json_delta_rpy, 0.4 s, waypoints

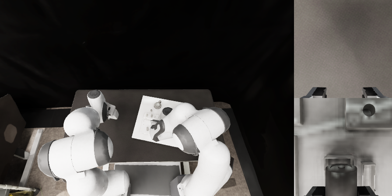R 368 -100 50, -2 0 -100, -24 -97 1, 32. L 423 311 180, 0 0 -100, -24 -97 0, 39. Camera -81 49 1200, 54 -2 -84, -3 -100 1

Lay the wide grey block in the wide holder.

{"right": {"position": {"x": 3.7, "y": 1.0, "z": -2.2}, "rotation": {"roll": 0.1, "pitch": -0.5, "yaw": 0.0}, "grip": 0.00}, "left": {"position": {"x": -0.2, "y": 0.1, "z": 0.0}, "grip": 0.51}}
